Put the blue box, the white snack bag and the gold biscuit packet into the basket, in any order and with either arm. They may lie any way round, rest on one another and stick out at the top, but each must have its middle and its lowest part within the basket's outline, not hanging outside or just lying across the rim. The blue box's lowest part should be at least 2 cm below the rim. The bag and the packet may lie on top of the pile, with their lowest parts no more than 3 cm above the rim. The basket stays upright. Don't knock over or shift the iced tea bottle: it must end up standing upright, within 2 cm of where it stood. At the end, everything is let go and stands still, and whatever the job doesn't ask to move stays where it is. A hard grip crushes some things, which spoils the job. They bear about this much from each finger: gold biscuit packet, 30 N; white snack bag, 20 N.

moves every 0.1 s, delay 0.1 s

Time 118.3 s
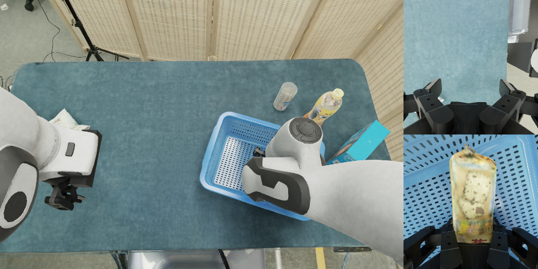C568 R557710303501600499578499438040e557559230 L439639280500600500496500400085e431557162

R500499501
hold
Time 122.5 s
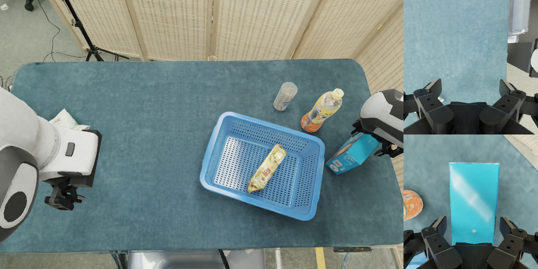C568 R632689318500600499567499426078e576564234 L439639280500600500496500400085e431557162

hold
hold
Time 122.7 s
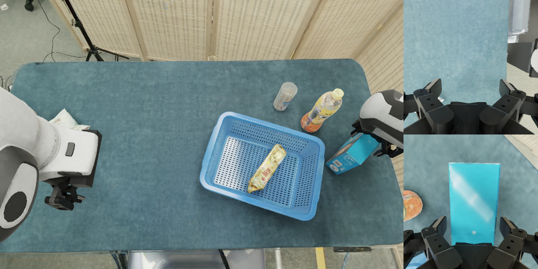C568 R632689318500600500567499426078e577564234 L439639280500600500496500400085e431557162

R500501501500499500460
R500501501500499500460
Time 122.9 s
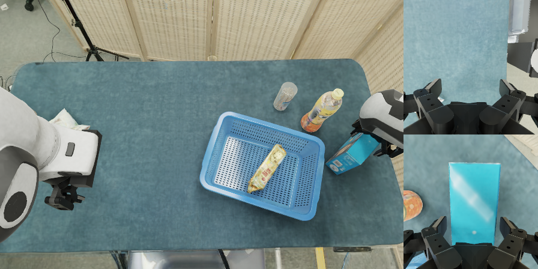C568 R632689318500600500567499426076e577564234 L439639280500600500496500400085e431557162

R500501501500500500460
R501501501500500500463
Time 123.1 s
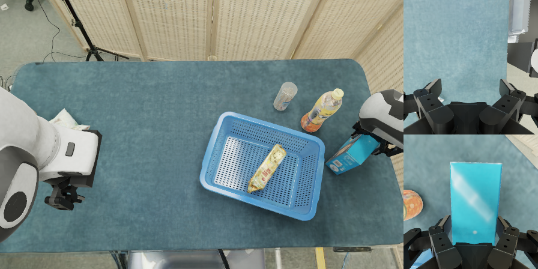C568 R631689318500600500567500426065e577564234 L439639280500600500496500400085e431557162

R500501501500500500472
R500502501500500500480
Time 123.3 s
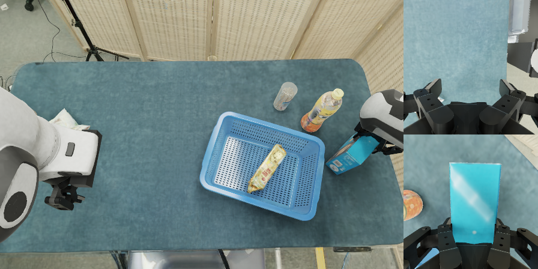C568 R632689318500600500567500426048e577564234 L439639280500600500496500400085e431557162

R500496500500500500484
R500490500500500500484
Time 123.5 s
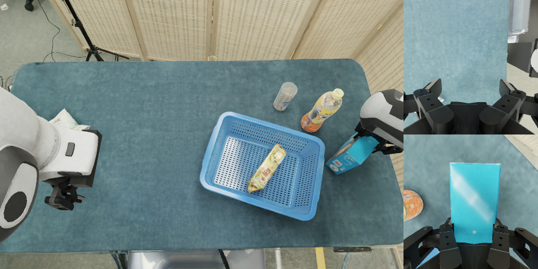C568 R632689319500600500567500426044e577564234 L439639280500600500496500400085e431557162

R500475500500500500484
R500463500
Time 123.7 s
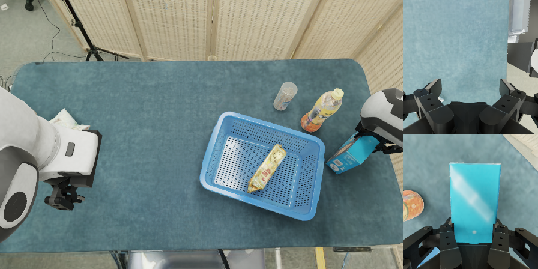C568 R632688319500600500567500426044e577564234 L439639280500600500496500400085e431557162

R500467499
R500480498
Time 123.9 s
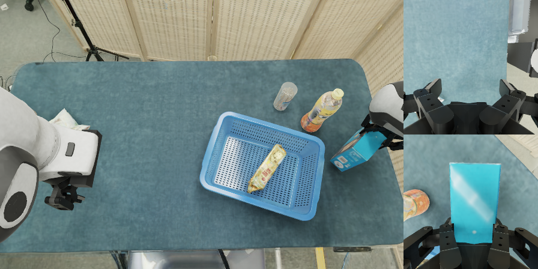C568 R632679319500600500567500426044e575561230 L439639280500600500496500400085e431557162

R500495498
hold
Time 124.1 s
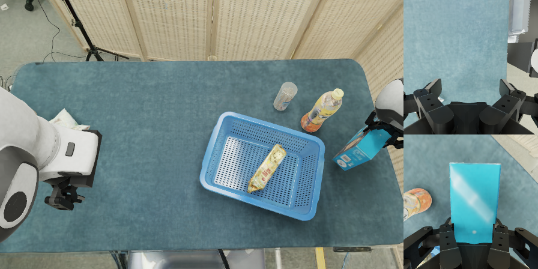C568 R632676319500600500567500426044e575560228 L439639280500600500496500400085e431557162

hold
hold
hold
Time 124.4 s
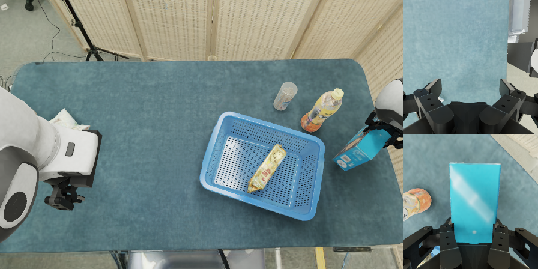C568 R632676319500600500567500426044e575560228 L439639280500600500496500400085e431557162

hold
hold
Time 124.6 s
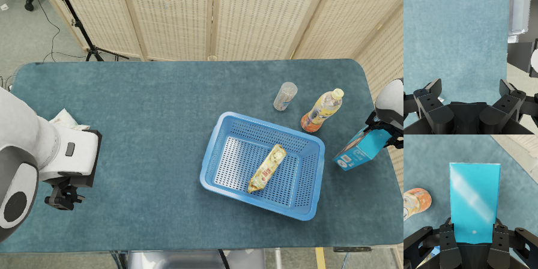C568 R632676319500600500567500426044e575560228 L439639280500600500496500400085e431557162

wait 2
R494483498500494500490
R487465495500487500490
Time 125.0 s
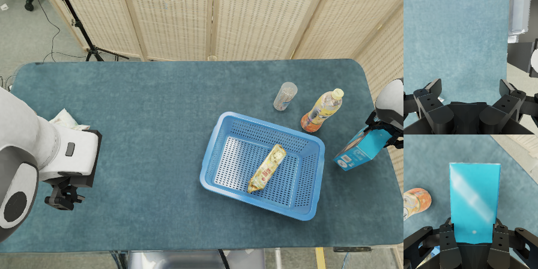C568 R631675319500600500569499427044e574559227 L439639280500600500496500400085e431557162

R467454486500483501490
R453459478500480501490
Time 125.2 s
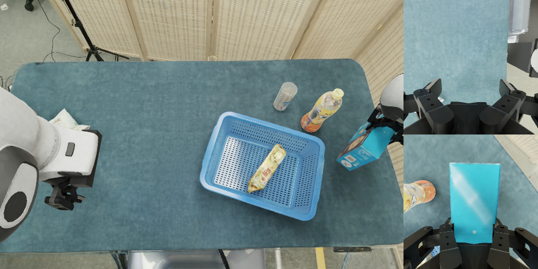C568 R628666317500600500576500435044e572556222 L439639280500600500496500400085e431557162

R442474474500479500490
R442480475501480500490
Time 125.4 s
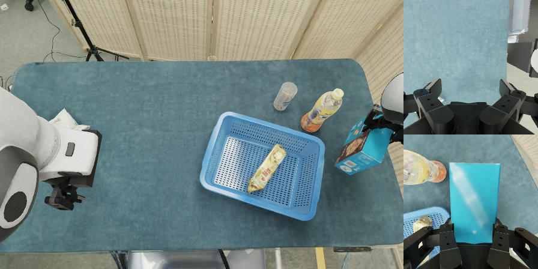C568 R617658312500600499586500448044e569552212 L439639280500600500496500400085e431557162

R446487476500485500490
R450491477500490500490
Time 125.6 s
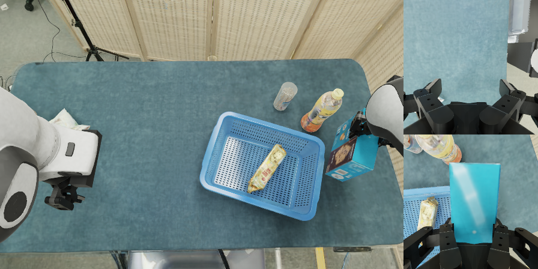C568 R604654307500600500592500461044e565549202 L439639280500600500496500400085e431557162

R452498479500496499490
R450501479
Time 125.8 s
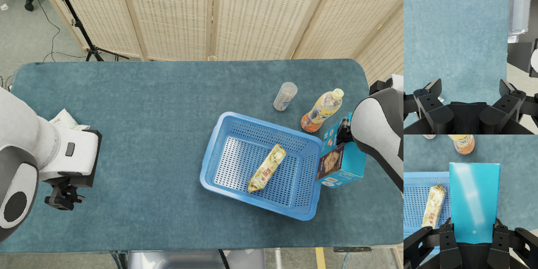C568 R596652304500600499594500466044e563548196 L439639280500600500496500400085e431557162

R459505483
R467508486
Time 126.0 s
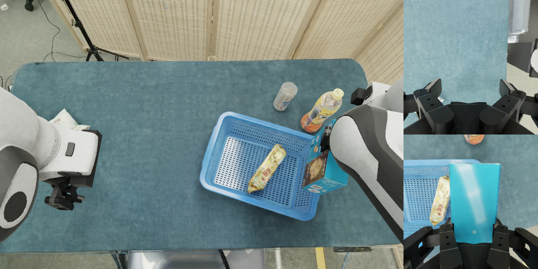C568 R586652299500600499594499466044e561548190 L439639280500600500496500400085e431557162

R481520492
R486529495
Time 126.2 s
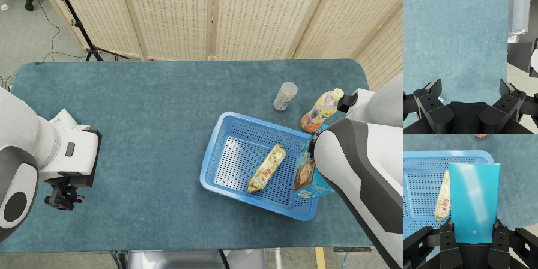C568 R579654296501600499594499466044e560548186 L439639280500600500496500400085e431557162

R494540499
R498546502
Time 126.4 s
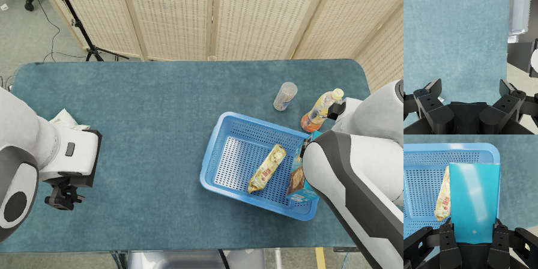C568 R575662294501600499594499466044e560548188 L439639280500600500496500400085e431557162

R500544503
R500539502
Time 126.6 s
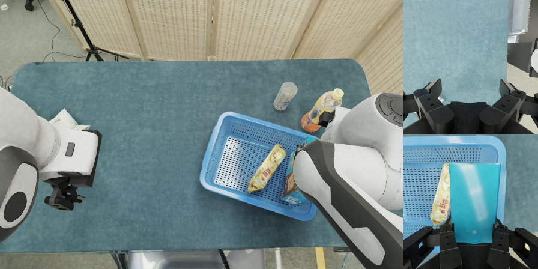C568 R575669294501600499594499466044e560548192 L439639280500600500496500400085e431557162

R500530502
R500526502
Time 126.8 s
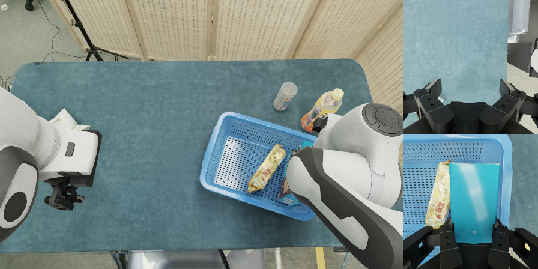C568 R575679294501600499594499466044e561549199 L439639280500600500496500400085e431557162

R500521502
R500518501
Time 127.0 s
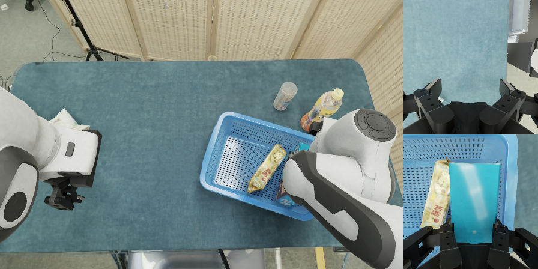C568 R575684294501600499594499466044e561549203 L439639280500600500496500400085e431557162

R500509501
R500503501
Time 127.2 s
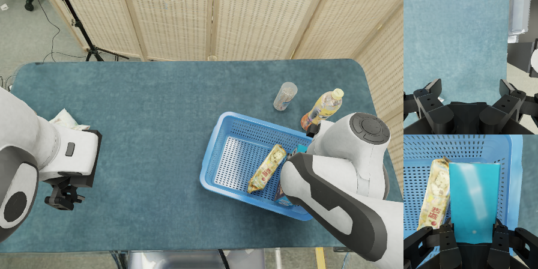C568 R575687294501600499594499466044e562550205 L439639280500600500496500400085e431557162

hold
hold
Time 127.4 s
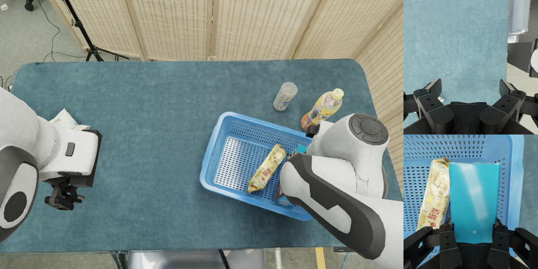C568 R575688294501600499594499466044e562550206 L439639280500600500496500400085e431557162

hold
R499500500501499501524 L491510510500503500500
R499501500501500501524 L482519521500505500500
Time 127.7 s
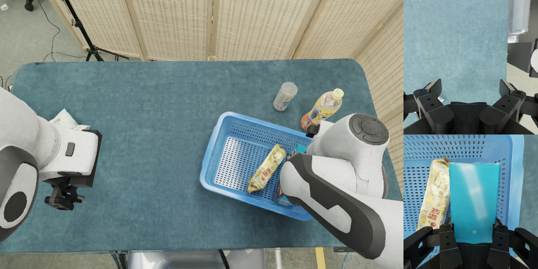C568 R575687294501600499594499466044e562550206 L439639280500600500496500400085e431557162

R500501500500500500524 L470532533500507500500
R500501500500500500515 L467535538500508500500
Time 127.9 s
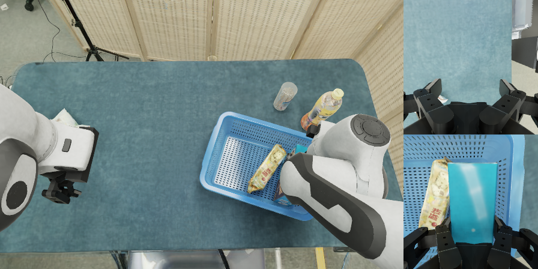C568 R575687295500600500594500466057e562550206 L434645286501600500490500400085e431554169

R500501500500500500507 L466535539500509500500
L467534539500509500500
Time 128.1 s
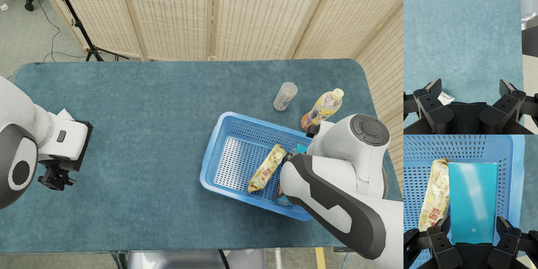C568 R575687295500600500594500466068e562550206 L427652293501600500484500401085e431550180

R500486500 L467534539500509501500
R500471500 L466535539500509501500
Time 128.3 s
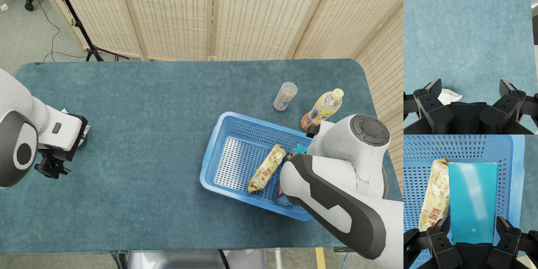C568 R575687295500600500594500466068e562550205 L420660301500600499477500403085e430549193

R502452494 L466535539500509500500
R504447488 L467535540501509499500
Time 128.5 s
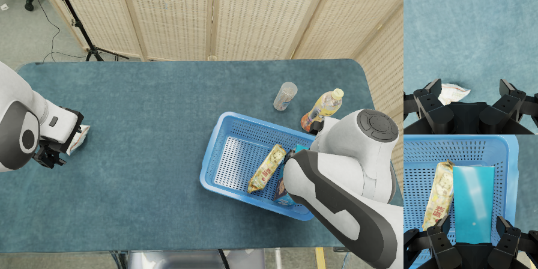C568 R575682295500600501594500466068e561549202 L414665307499600499472499404085e430548202

R508453473 L468534540501509499500
R511459464 L468535539500509500500
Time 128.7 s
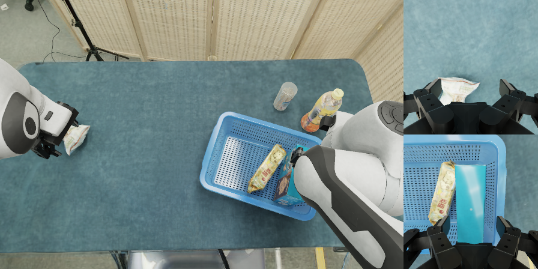C568 R576668291500600500594500466068e560548188 L405675317500600500464500407085e429551218

R512466460 L469533537500508500500
R511469463 L471531535500507500500
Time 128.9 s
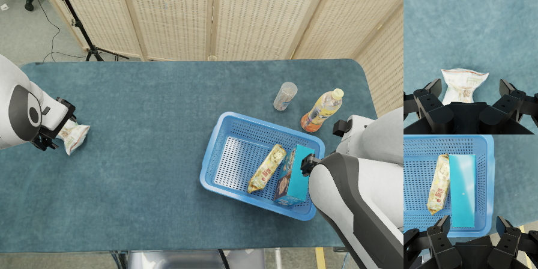C568 R578662286500600500594500466068e559549179 L400680323500600500459500409085e429554228

R507476473 L478523527500506499500
R506482480 L483518522500505499500
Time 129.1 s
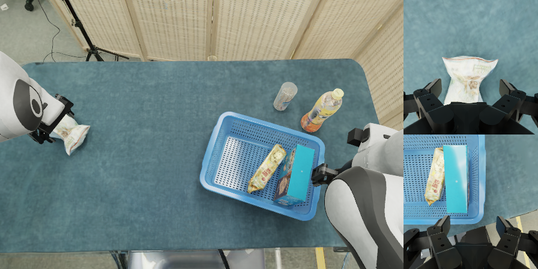C568 R580655278500600500594500466068e558551167 L394687330499600500454499411085e428559238

R503492491 L493508511
R502498496 L499502503
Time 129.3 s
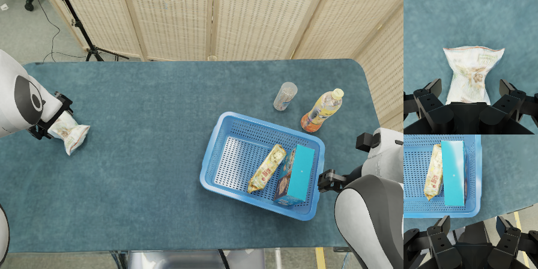C568 R581651274500600500594500466068e557553161 L390691334500600500451499413085e427562244

L502499499
hold
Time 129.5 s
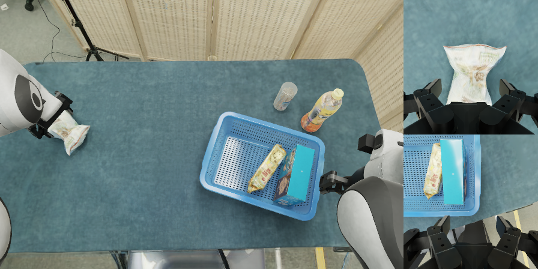C568 R581650273500600500594500466068e557553160 L389692335500600500450500413085e426563245

hold
hold
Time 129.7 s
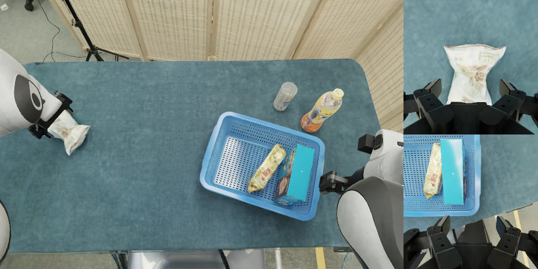C568 R581650273500600500594500466068e557553160 L389692335500600500450500413085e426563245

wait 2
L500514501
L499528501
L498536502501501500500
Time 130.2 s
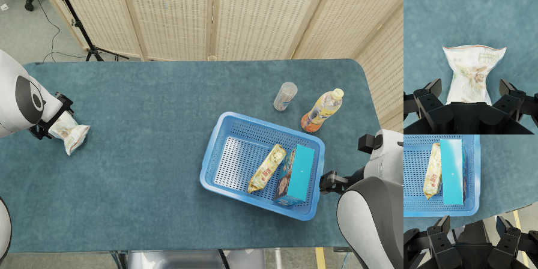C568 R581650273500600500594500466068e557553160 L389695335500600499450499413085e426564246

L499532502
L500521502
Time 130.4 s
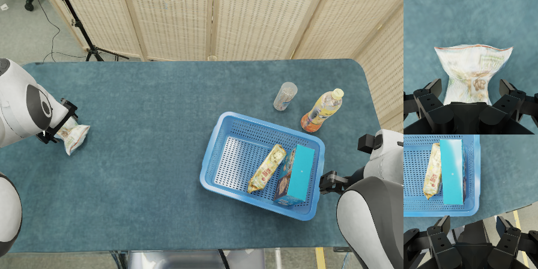C568 R582650273500600500594500466068e557553160 L389703335500600499450500414085e425568250

L500518502
L499515502
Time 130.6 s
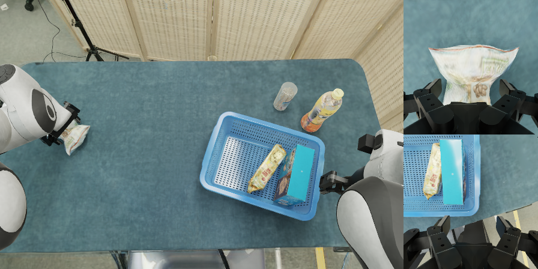C568 R582650273500600500594500466068e557553160 L389706335500600500450500414085e425569252

L499513502
L500506502
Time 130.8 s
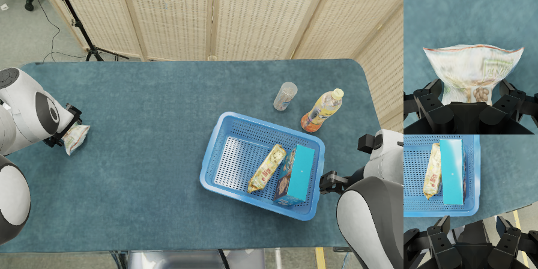C568 R582650273500600500594500466068e557553160 L389710335500600500450500414085e424571254

L500501502
hold
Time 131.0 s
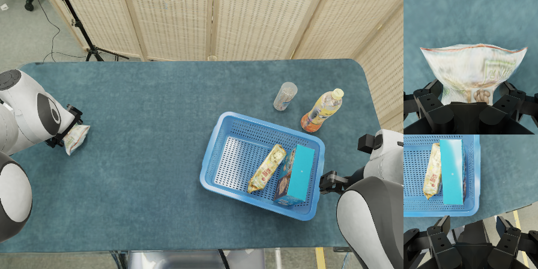C568 R582650273500600500594500466068e557553160 L389712335500600500450500414085e424572255

hold
hold
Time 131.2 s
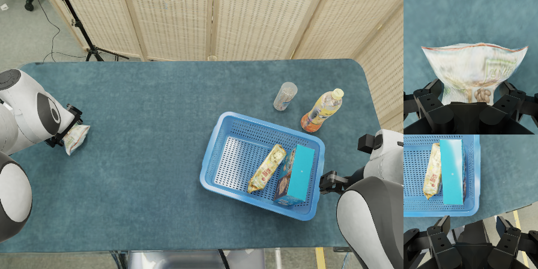C568 R582650273500600500594500466068e557553160 L389711335500600500450500414085e424572255

hold
L501501500500500500489
L500501500500500500489
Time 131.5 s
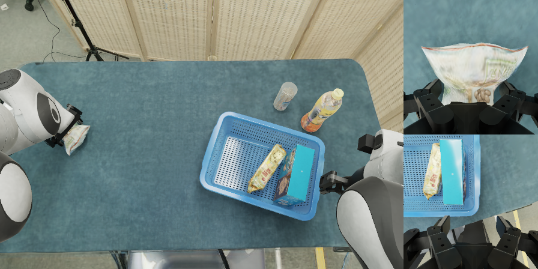C568 R582650273500600500594500466068e557553160 L389711335500600500450500414083e424572255

L500501500500500500492
hold
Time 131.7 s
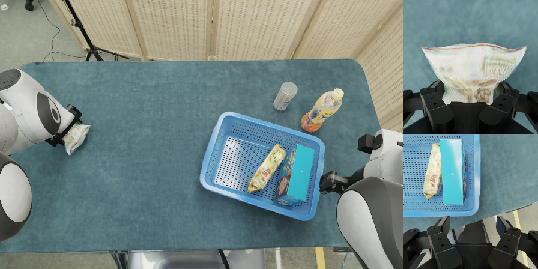C568 R582650273500600500594500466068e557553160 L389711335500600500450500414074e424572255

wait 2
L500495500
L500489500
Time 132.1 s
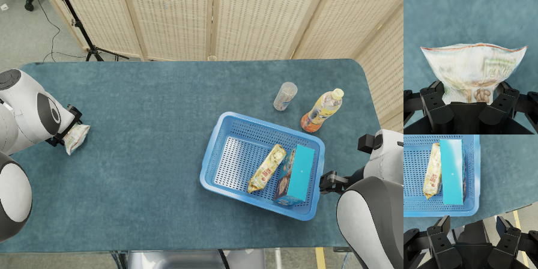C568 R582650273500600500594500466068e557553160 L389711335500600500450500414074e424572255

L500474499
L500462498
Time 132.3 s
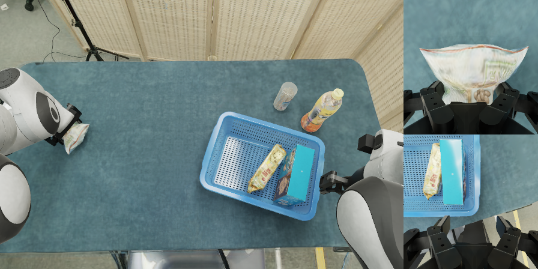C568 R582650273500600500594500466068e557553160 L389710336501600500450501414074e424571255

L499467498
L500480499
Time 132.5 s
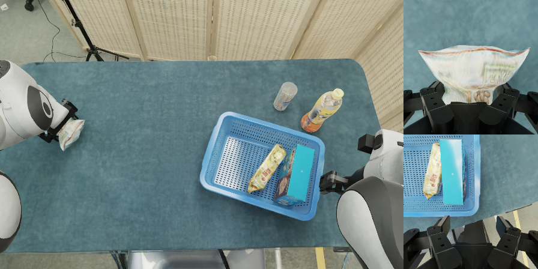C568 R582650273500600500594500466068e557553160 L389703336501600501449501414074e424568251

L500496499
hold
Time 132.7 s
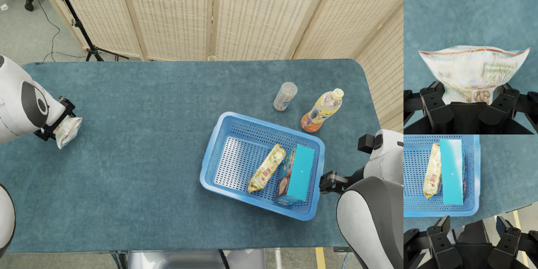C568 R582650273500600500594500466068e557553160 L389698335501600500449501414074e425566248

L499498500
L498498500
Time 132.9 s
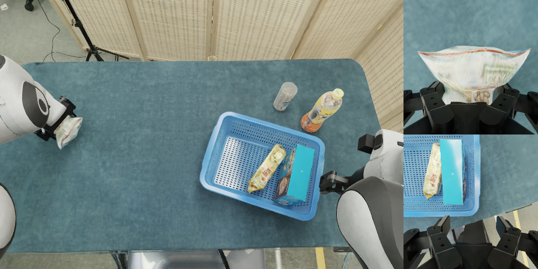C568 R582650273500600500594500466068e557553160 L389698335501600500449501414074e425566248

L499498500
hold
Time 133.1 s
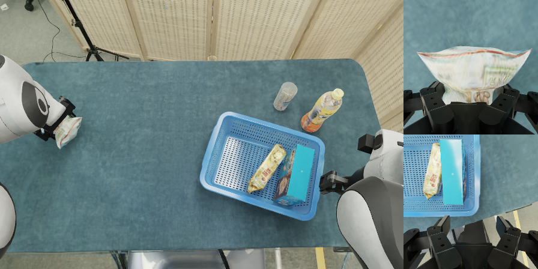C568 R582650273500600500594500466068e557553160 L389698335501600500450501414074e425566248

hold
hold
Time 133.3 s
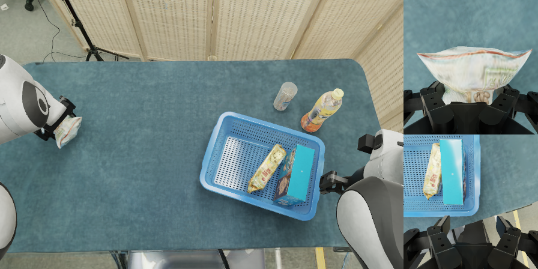C568 R582650273500600500594500466068e557553160 L389698335500600500450500414074e425566248

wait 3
L514490498500494500500
L529479496500488500500
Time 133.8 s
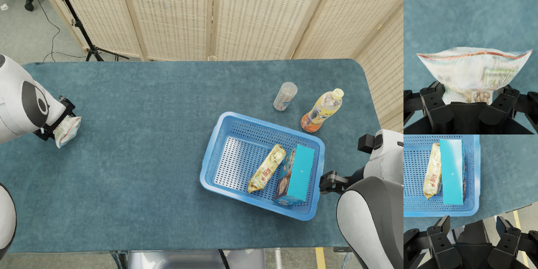C568 R582650273500600500594500466068e557553160 L389698335500600500450500414074e425566248

L550474493500484501500
L559479491499481501500
